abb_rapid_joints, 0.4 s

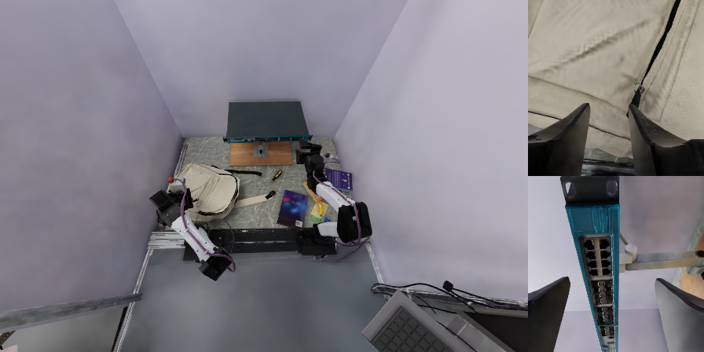R joints 13 75 41 30 14 91, 422 -212 281, 100 -1 -7, -7 0 -100, 80. L joints 47 32 38 -54 30 29, 165 377 163, 76 7 -65, 10 -99 0, 36. Camera -180 12 975, 51 -3 -86, -2 -100 3
T_ROB_R: MoveAbsJ [13.0,74.5,40.5,30.1,13.6,90.6], vmax, fine, tool0;
T_ROB_R: g_MoveTo 79.7;
T_ROB_L: MoveAbsJ [47.2,32.4,38.3,-54.4,30.4,29.2], vmax, fine, tool0;
T_ROB_L: g_MoveTo 36.1;

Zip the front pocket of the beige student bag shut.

T_ROB_R: MoveAbsJ [12.1,77.7,43.4,31.3,11.8,90.2], vmax, fine, tool0;
T_ROB_R: g_MoveTo 80.2;
T_ROB_L: MoveAbsJ [50.6,34.7,41.9,-60.3,34.2,36.3], vmax, fine, tool0;
T_ROB_L: g_MoveTo 35.4;
